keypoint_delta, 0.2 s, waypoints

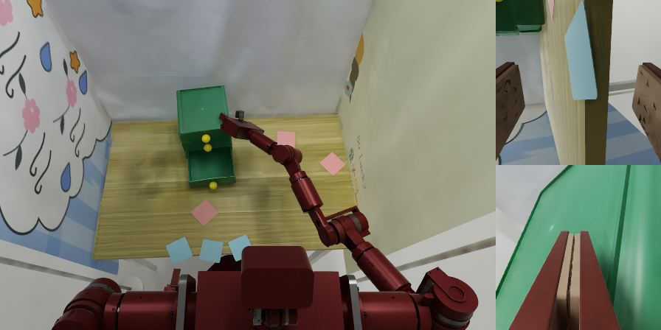R -74 1080 652, -68 31 66, 62 73 30, 0. L -229 1283 124, 6 30 95, 0 95 -30, 50. Camera 1313, 1 92 40, 100 -1 0

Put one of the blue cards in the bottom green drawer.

R500500500500500499500500500 L499552535500450525500444494
